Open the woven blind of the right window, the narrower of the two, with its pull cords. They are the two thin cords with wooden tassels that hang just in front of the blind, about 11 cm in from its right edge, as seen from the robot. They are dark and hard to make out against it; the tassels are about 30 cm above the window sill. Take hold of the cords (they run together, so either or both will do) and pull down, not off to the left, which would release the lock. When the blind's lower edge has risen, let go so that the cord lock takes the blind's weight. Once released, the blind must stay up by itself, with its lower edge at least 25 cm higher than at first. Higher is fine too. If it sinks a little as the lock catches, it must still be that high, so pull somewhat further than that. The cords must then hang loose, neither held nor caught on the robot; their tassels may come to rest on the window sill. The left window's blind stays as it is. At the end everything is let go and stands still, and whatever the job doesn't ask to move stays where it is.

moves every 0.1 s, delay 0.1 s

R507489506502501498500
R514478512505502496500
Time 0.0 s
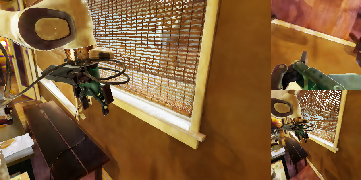C519 R472563374512599511415504553083e375496286

R526458523509504493500
R536443531512505491500
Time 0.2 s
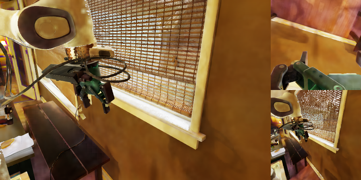C519 R474559376515598514416505554083e375496286

R545434539515507490500
R550430545516507490500
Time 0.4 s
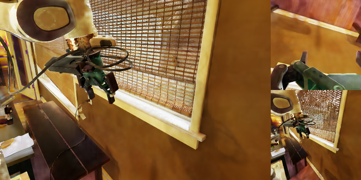C519 R479550380522595520418507556083e376495287

R554432550517507490500
R557434552517507490500
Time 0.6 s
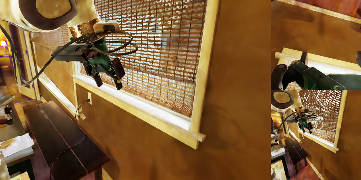C519 R487539386530591527420508559083e378492289

R559437555517508491500
R561439556517508491500
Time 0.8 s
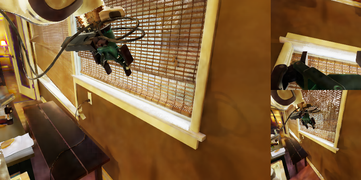C519 R495530393537587534422508562083e381489293

R563441558517507491500
R565443559517507490500
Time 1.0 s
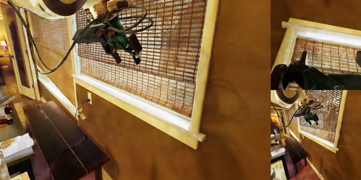C519 R503521400543581540425508566083e386485297

R566447561518507490500
R567449562518507490500
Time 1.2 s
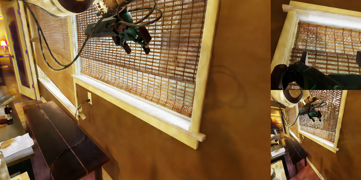C519 R512513408549574545427507568083e391482302

R569453564518507490500
R570456565518507490500
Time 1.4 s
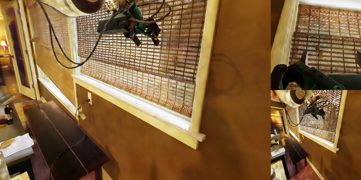C519 R522506416555567550430505571083e397479308

R569461564517507490500
R569465562516507491500
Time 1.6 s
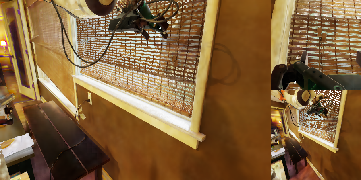C519 R531500425560559553432503573083e404476315

R561472553511505494500
R554476545507503497500
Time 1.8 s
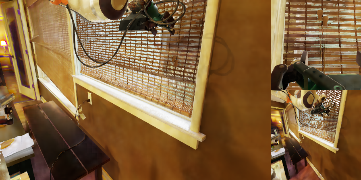C519 R539497433564553555434501575083e411475322

R541480532504502498500
R530482523504502499500
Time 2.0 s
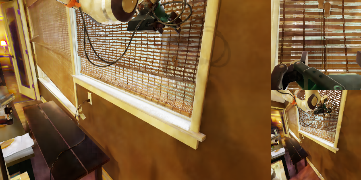C519 R546495438565552556434501576083e417475328

R518486514503502500500
R510489508503501500500
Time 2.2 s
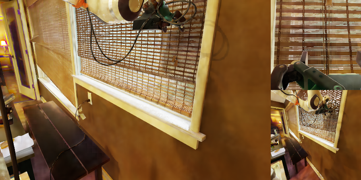C519 R549494441566551556435501576083e420476330

R506492504
R504493502
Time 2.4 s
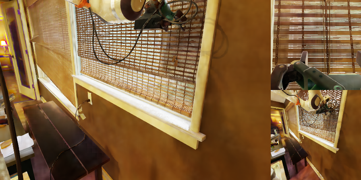C519 R549493441566551556435501576083e420476331

R503494502
R503494502
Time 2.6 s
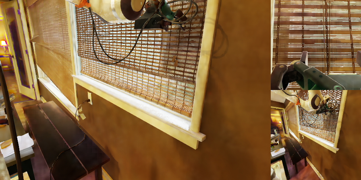C519 R549493441566550556435501576083e420476331

R503496502
R503498502
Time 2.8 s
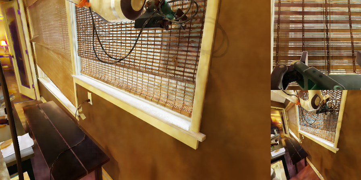C519 R550492441566550556435500576083e420476331

R502500502
R501500502
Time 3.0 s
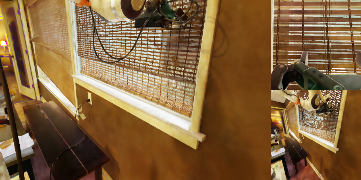C519 R550492441566550556435499576083e421476332

hold
hold
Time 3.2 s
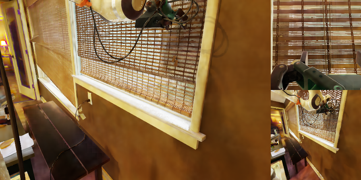C519 R550492442566550556435499576083e421476332

hold
hold
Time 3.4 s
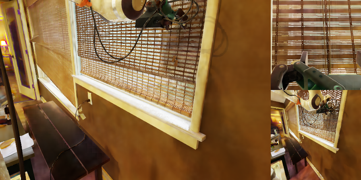C519 R550492442566550556435499576083e421476332

R501501498500501500460
R503502498500501500460
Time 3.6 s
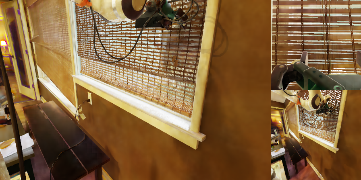C519 R550492442566550556435499576083e421476332

R504503498500501500460
R505503498500501500460
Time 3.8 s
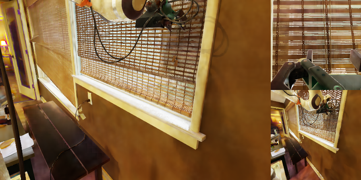C519 R551492441566550556436499577052e421476332

R504503499500501500460
R503501499500501500460
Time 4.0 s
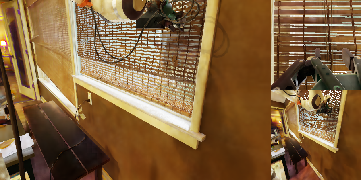C519 R551493441566550556436499577027e421476332

R502500500500500500473
R501500500500500500488
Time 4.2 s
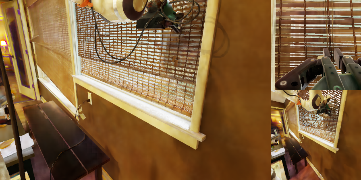C519 R551493441566550556436499577005e421476332

R501500500500500500495
R501500500500500500495
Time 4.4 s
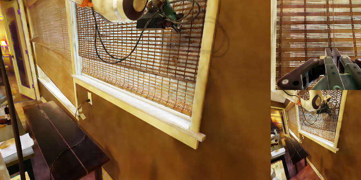C519 R552493441566550556436499577005e422476332

R497507496500500500495
R493515493
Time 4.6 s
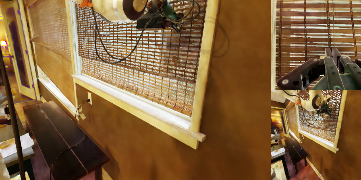C519 R552493441566550556436499577005e422476332

R489534490
R486553487
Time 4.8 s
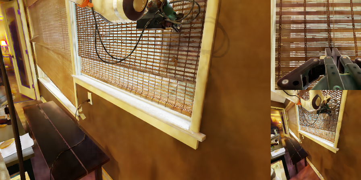C519 R552493441567549556436499577005e421476332

R485577486
R484594486
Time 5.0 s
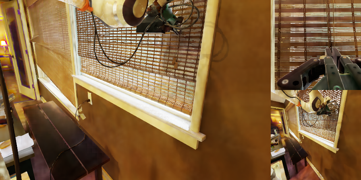C519 R551499441567547557436499577005e421476332

R485603486498500503495
R487607488497500503495
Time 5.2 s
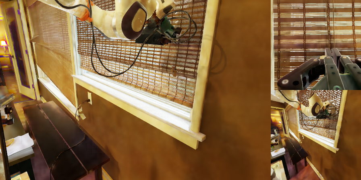C519 R550511440567547557436499577005e422476333

R490608490497500503495
R492608492497500502495
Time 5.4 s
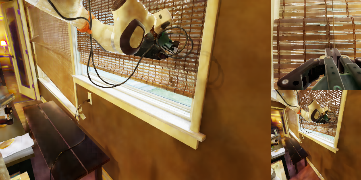C519 R549524439567548557436498577005e424477334

R493607493497500502495
R493607494497500502495
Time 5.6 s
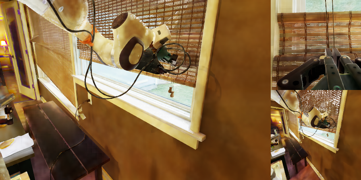C519 R550537439568547556437499577005e427478337

R492602495497499503495
R491595496497499503495
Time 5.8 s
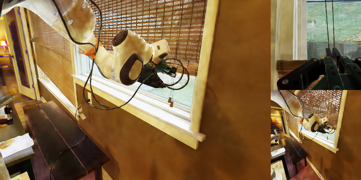C519 R550550438568548556437499578005e432479342

R491580497498499503495
R491566496498499502495
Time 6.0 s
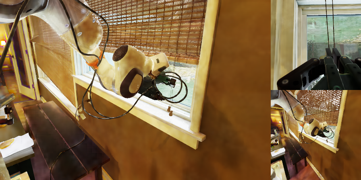C519 R550561439568548555437499578005e437482346

R490546496498499502495
R490530495498499502495
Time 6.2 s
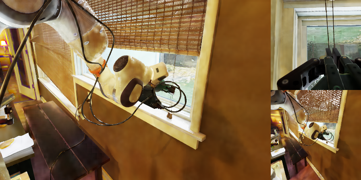C519 R550568439568548555437499578005e440484349

R489519495498499502495
R489512495
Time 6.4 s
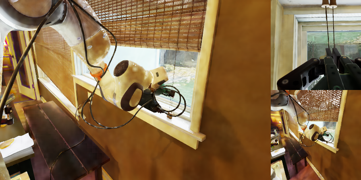C519 R550569439568548555437499578005e441485350

R489511495
R489511496
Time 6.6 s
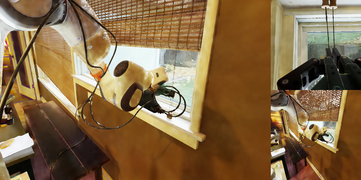C519 R550570438568549555437499578005e441485350

R490509497
R492505499
